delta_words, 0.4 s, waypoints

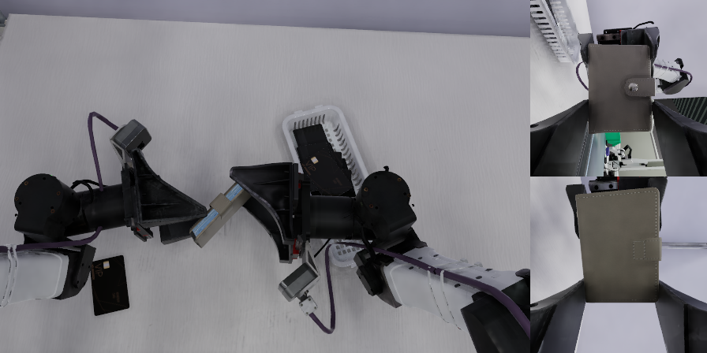R -30 599 229, -100 0 3, 0 -100 0, 77. L -84 601 193, 98 -4 19, -3 -100 -4, 75. Camera 752, 0 92 38, 100 0 0

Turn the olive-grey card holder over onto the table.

R down 6 near 6 tipnear 1 ccw 2 close 1 L left 3 down 5 away 7 tipnear 2 ccw 2 tipleft 1 close 13
